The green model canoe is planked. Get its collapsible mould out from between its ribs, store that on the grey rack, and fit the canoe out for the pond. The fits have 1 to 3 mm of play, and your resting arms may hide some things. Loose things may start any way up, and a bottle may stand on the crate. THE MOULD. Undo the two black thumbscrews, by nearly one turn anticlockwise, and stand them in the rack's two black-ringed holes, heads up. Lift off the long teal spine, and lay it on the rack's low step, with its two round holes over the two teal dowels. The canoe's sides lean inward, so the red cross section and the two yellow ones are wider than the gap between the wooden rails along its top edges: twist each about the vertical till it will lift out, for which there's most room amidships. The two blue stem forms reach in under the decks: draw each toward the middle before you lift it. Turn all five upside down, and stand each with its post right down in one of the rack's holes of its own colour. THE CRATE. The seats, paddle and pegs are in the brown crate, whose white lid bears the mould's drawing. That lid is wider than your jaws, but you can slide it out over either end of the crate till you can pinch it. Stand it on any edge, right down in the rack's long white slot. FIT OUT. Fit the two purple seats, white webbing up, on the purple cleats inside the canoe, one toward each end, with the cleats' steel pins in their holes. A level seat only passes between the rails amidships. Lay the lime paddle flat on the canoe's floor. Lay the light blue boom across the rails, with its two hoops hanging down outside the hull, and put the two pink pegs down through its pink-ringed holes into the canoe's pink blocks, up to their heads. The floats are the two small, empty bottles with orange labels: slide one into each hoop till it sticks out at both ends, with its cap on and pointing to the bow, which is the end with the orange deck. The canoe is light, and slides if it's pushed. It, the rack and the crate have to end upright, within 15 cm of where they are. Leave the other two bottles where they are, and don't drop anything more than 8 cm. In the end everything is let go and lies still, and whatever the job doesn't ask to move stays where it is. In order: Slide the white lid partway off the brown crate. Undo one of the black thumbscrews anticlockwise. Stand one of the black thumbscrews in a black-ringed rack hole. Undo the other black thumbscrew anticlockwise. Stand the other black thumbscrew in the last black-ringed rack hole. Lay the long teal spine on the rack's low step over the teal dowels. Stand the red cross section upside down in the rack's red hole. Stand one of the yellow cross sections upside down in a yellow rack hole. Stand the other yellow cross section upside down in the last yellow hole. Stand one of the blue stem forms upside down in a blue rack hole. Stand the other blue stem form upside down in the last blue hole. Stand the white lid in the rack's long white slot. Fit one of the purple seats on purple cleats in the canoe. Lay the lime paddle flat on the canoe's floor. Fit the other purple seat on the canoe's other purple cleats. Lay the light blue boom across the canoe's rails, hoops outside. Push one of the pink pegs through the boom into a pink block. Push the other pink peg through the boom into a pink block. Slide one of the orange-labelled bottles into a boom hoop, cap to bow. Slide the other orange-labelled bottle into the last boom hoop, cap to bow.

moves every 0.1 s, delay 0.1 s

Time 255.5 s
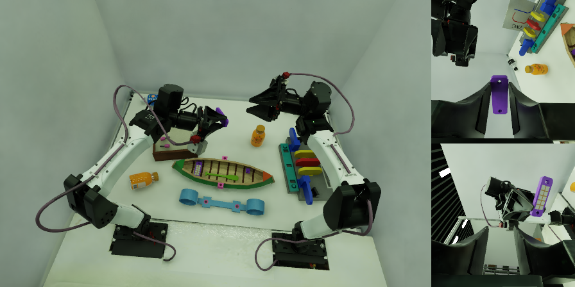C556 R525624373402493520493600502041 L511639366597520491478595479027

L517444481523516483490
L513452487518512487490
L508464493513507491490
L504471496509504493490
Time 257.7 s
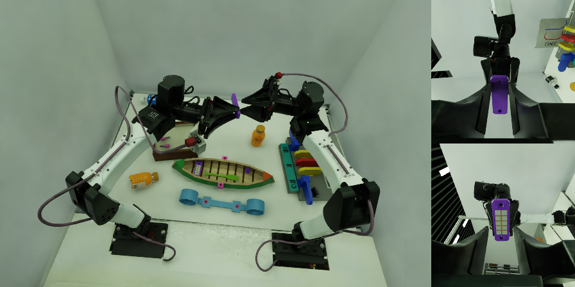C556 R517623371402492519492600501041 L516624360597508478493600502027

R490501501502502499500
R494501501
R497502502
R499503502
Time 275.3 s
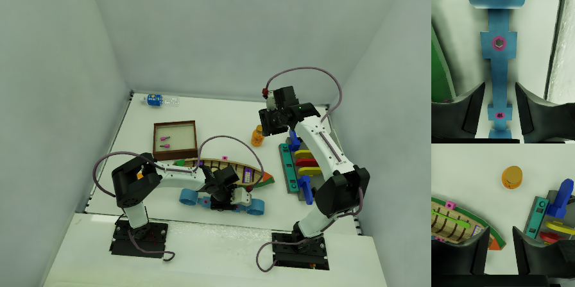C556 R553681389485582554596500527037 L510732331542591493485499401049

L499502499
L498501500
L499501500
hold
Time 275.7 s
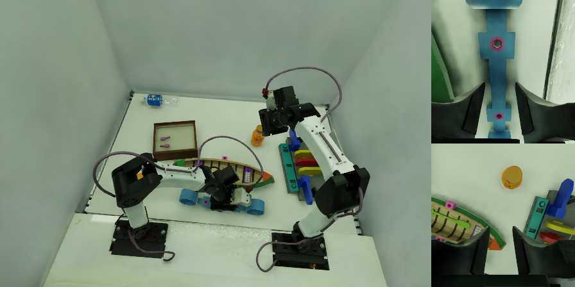C556 R553681389485582554596500527037 L510733330542590491485498401049

hold
hold
R496496496499499503500 L499500501500500500460
R492491491497497507500 L499500501500500500460
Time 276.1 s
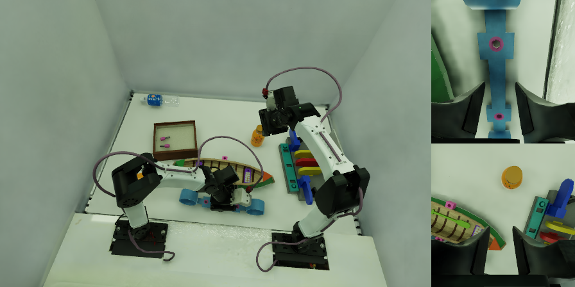C556 R553681389485582554596500527037 L510733330542590491484498401044

R480478479493494518500 L499500501500499500461
R469466468489492527500 L499500500500499500476
R457455455485489537505 L499500500500499500476
R449449445481486542505 L499500500500499500476
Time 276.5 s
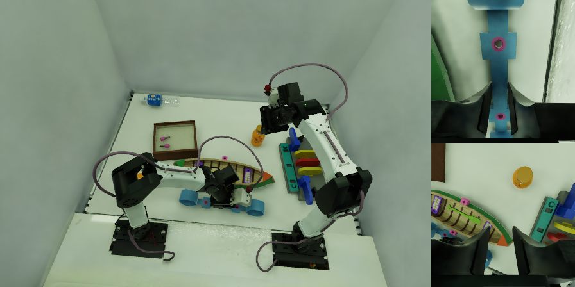C556 R548673385467580550593519531038 L510733330542590491484498401024

R444445438479484546506
R442440433478483549500
R442435431478483550500
R443430430478483551500
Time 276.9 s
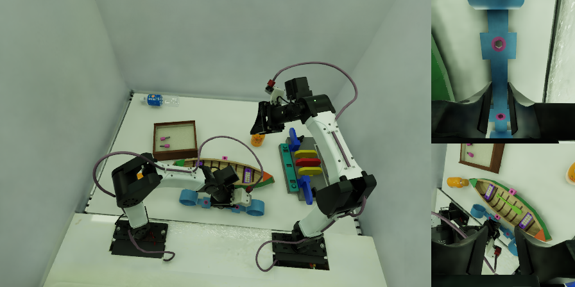C556 R535662375436569533576555535043 L510733330542590491484498401024

R447430432479483550500 L500495501
R449433436480483549500 L500489502
R454440445483483543500 L500475502
R461444454487484537500 L500460502501499500490
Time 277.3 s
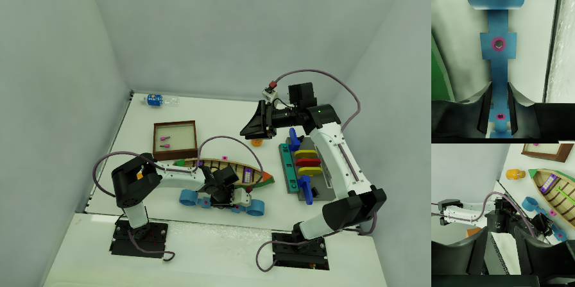C556 R519644357407534514536590525043 L510733330542590491484498401024

R473453466492487528500 L500444502502500500490
R482463475495490521500 L505431503504501497490
R490475481498492514500 L504417509516508489490
R494484485500494509500 L498409512528515483490
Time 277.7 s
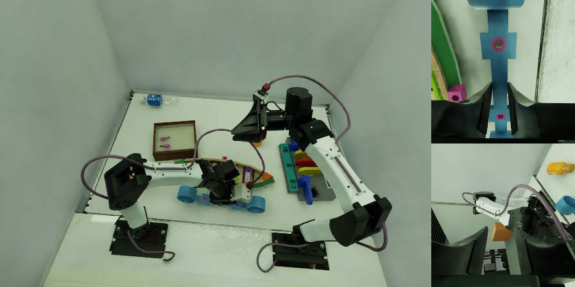C556 R512634352401512506513597520043 L510718331544590493484500401024

R497491486501495505500 L492406515539521477490
R498495486501495503500 L493404516546526473490
R499499485500496502500 L493412517549527474490
R499500485500496501500 L496417520550527474490
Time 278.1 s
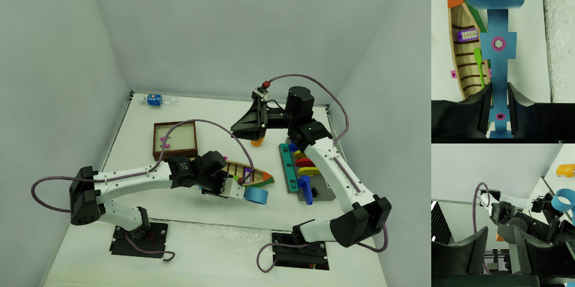C556 R511632352400509505509597521043 L506692334567574511471540413024

R499500487500496501500 L501414521552528473490
R500499492 L502408522553528471490
R500501497 L503402521554529468490
R500503501 L504398517554531467490
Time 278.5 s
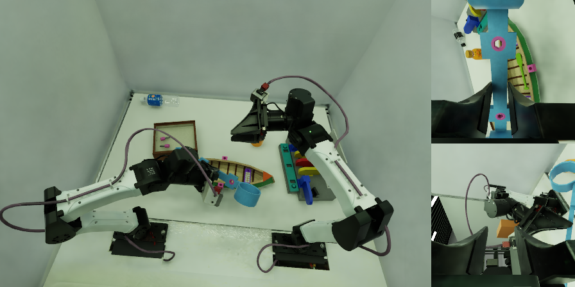C556 R511631348400507501507597522043 L502672341586547520469579447024

R500503501 L505399510554532468490
R500502502 L506400504553532469490
R500502502 L506409496548531472490
R500501502 L505418491543528475490
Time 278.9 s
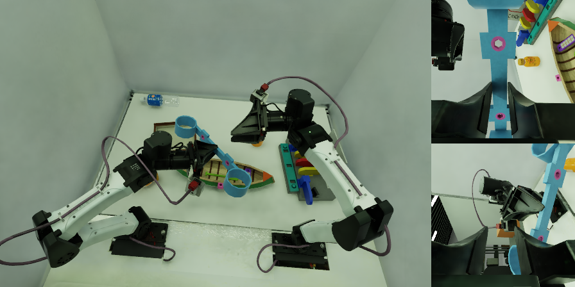C556 R511631348400507501507597521043 L501652349597519515484597484024

L505435487534523480490
L504447485528518485490
L502461485520513489490
L501471489514508493490
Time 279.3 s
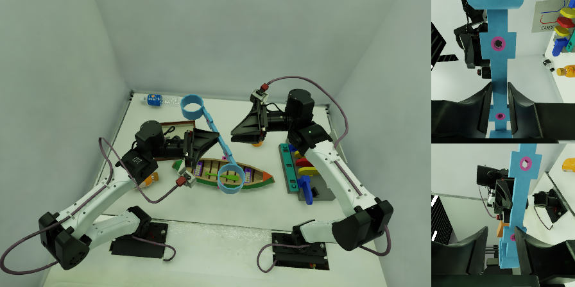C556 R511631348400507501507597521043 L503638349600500497501599512024

L499475491511504494490
L500480494508502496490
L499482497507501496490
L499483498506500497490
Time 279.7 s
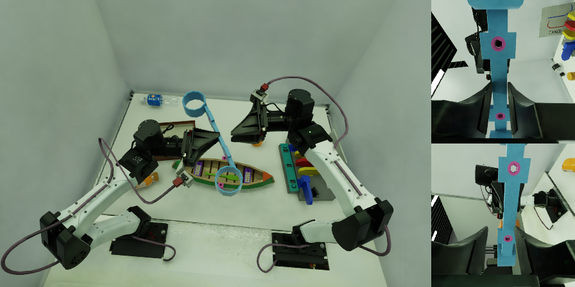C556 R511631348400507501507597521043 L503636347600497493504599516024

L499484498505500497490
L499486499504499497490
L499488499503499498490
L500491500
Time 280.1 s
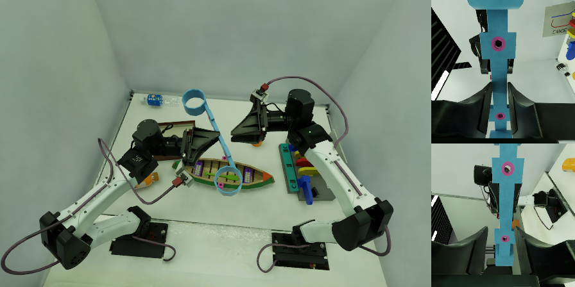C556 R511631348400507501507597521043 L502634346600495492506598520024

L500495500
hold
L500502501
L500503502
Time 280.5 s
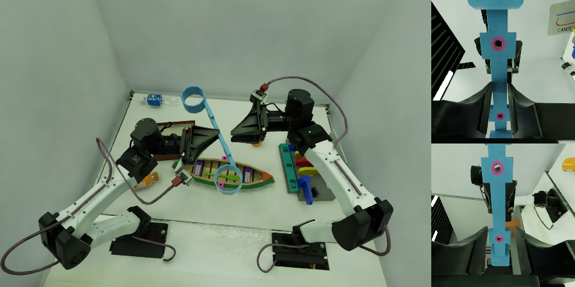C556 R511632349400508501508598521043 L502632346600494492507597522024

L500503502
L500503501
L500503501
L500503501
L500503500
L501503500
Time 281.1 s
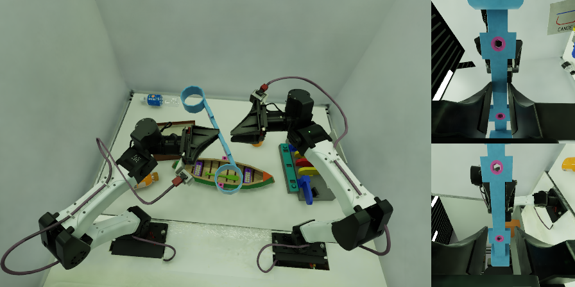C556 R511632349400508501508598521043 L502632347600495493507597522024

L501502500
hold
hold
hold
